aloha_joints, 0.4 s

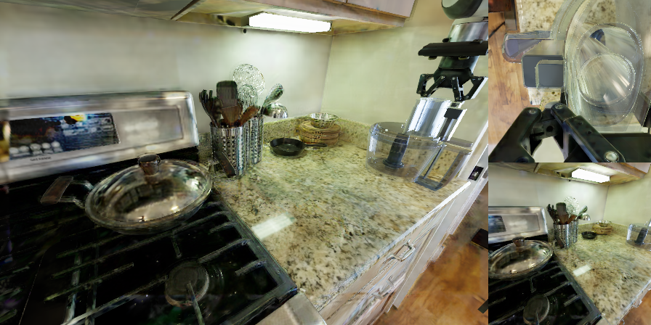R joints 26 7 -61 -120 7 123 51, 464 -305 232, 0 1 -100, 100 0 0, 65. Camera 199 507 365, 78 -42 -46, -47 -88 0
[0.455, 0.119, -1.063, -2.093, 0.131, 2.154, 0.894, 0.73]

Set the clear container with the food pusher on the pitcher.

[0.446, 0.144, -1.056, -2.106, 0.152, 2.177, 0.879, 0.28]
